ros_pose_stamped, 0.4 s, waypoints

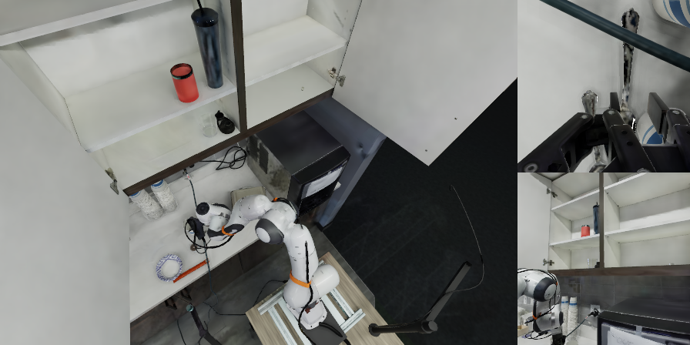R 616 232 64, 14 -3 -99, 99 8 14, 32. Camera -36 291 1530, 47 -30 -83, -53 -85 0
pose: {position: {x: 0.6158, y: 0.2322, z: 0.0642}, orientation: {x: 0.678, y: 0.731, z: 0.040, w: 0.062}}
gripper: {position: 0.0324}

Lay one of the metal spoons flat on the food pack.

pose: {position: {x: 0.6218, y: 0.2394, z: 0.0171}, orientation: {x: 0.684, y: 0.727, z: 0.036, w: 0.054}}
gripper: {position: 0.0321}
